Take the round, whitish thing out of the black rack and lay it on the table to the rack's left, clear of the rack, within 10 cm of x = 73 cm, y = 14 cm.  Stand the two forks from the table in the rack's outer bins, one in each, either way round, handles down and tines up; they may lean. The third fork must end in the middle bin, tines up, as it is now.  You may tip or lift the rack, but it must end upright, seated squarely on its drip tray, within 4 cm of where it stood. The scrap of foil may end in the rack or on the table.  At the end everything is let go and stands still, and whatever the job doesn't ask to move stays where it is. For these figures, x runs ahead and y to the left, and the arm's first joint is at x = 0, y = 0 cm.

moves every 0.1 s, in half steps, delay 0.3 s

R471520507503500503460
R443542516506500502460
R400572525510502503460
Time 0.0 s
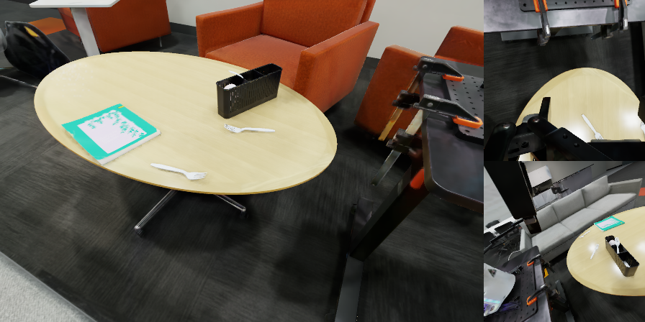C544 R589495408508595471445480419088e662388346

R371596530512502504471
R353610536513502503482
R344616541513504503492
R342616547513504503500
R339616550513504503500
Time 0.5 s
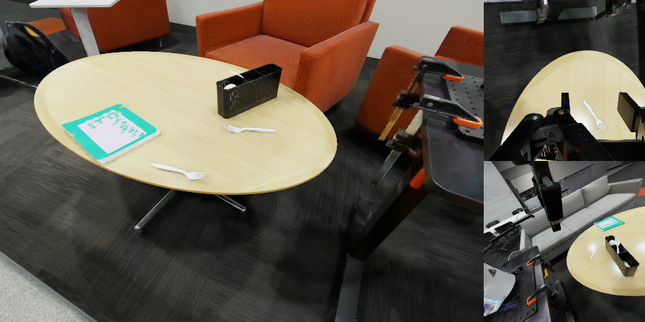C544 R577504411504597477446482418049e653387351

R338614552513504503500
R338614552515506504500
R335614552515506504500
R336616551515506504500
R335618550515504504500
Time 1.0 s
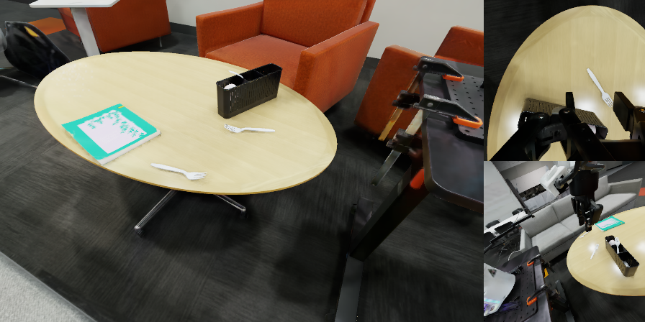C544 R550524418500599486446489417045e626392362

R333618551515504507500
R332620550515504507500
R332620550515506507500
R347608547513506506500
R361598542511504506500
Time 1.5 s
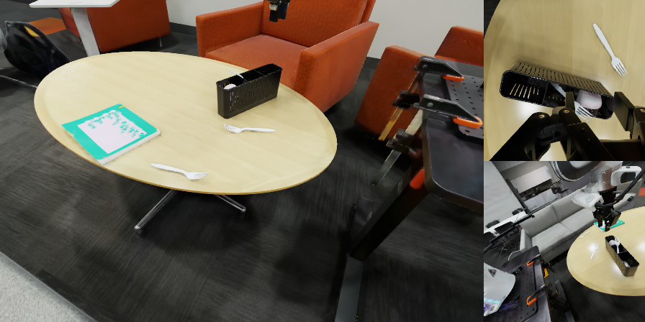C544 R522544425497600497446496416045e601407370

R404566533507504503500
R439538525505504504500
R468516518
R483502512
R491498508
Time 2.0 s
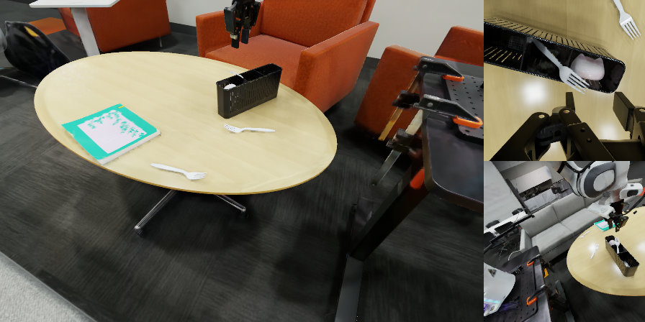C544 R500561431494600504445500417045e584426374

R495500506
R498502506
R499504504
R500504503
R502504501
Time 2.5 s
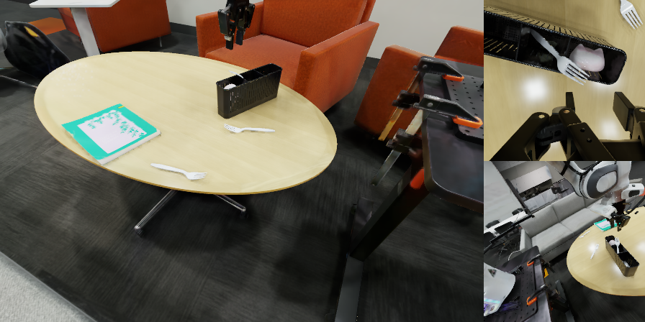C544 R497561432493600505444500417045e583429375

hold
hold
hold
hold
R502508501500474497506
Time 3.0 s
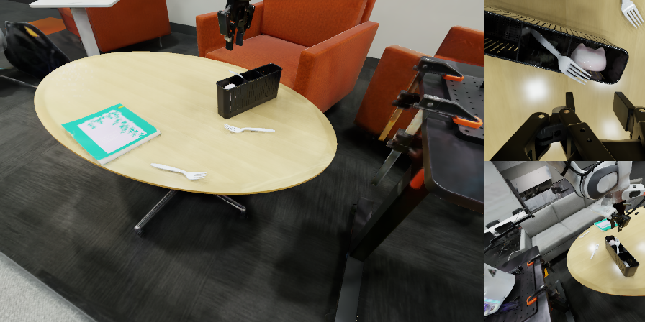C544 R497562433493600505443500418045e582430375

R502520504499450494506
R502530507499428492505
R502536507498418493500
R501538508498414493500
R499536507496412492500
R496536505496412492500
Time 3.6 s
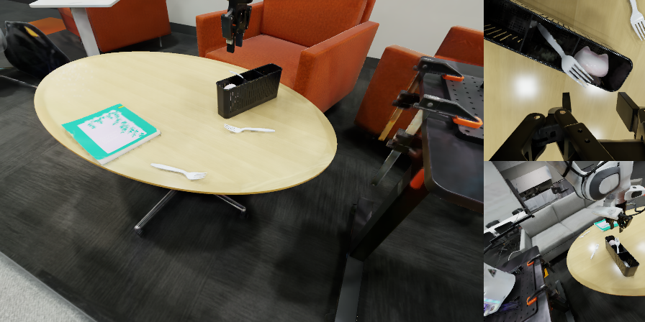C544 R497564434494600504462502407052e582432377

R495534503496412492500
R493542502498416493500
R493550502498418493500
R494556501498442496500
R493558499497464497500
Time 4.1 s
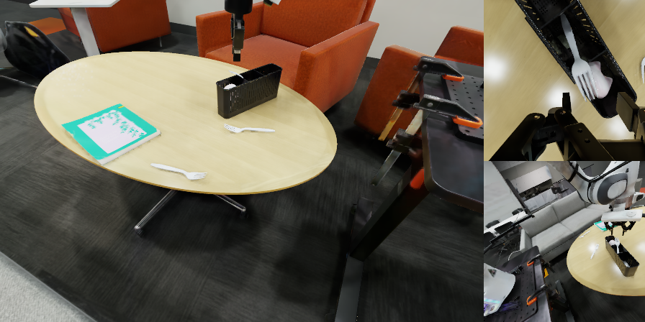C544 R498571435498600502513502401052e583438384

R494550498497480500500
R494540495497486500500
R493528497499490502500
R493518497499490502500
R491510498500492503500
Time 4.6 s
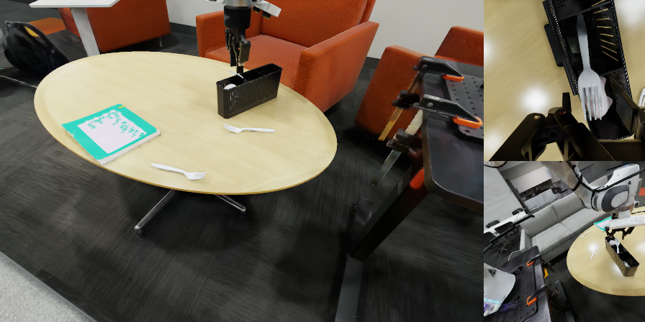C544 R499581436501600501539500408052e581445387

R491504498500492503500
R491502495500492503500
R493500497500492503500
R493500497499492504500
R493500497499492504500
